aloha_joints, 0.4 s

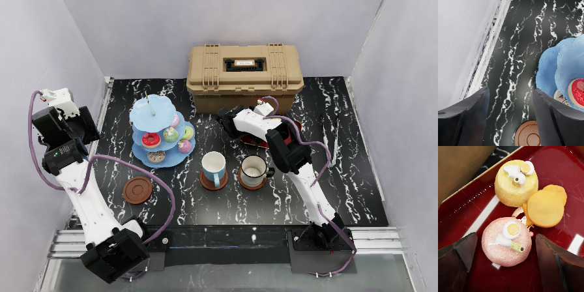R joints 39 140 109 -66 63 96, 438 -138 31, 50 -74 -44, -82 -57 1, 67. L joints 34 60 67 -38 14 8, 277 443 286, 84 27 -48, 31 -95 1, 49. Camera -184 20 947, 51 2 -86, -1 -100 -3
[0.598, 1.042, 1.165, -0.656, 0.249, 0.137, 0.54, 0.679, 2.447, 1.902, -1.145, 1.108, 1.674, 0.74]

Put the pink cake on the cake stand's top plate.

[0.598, 1.042, 1.165, -0.656, 0.249, 0.137, 0.55, 0.679, 2.450, 1.900, -1.144, 1.108, 1.675, 0.69]
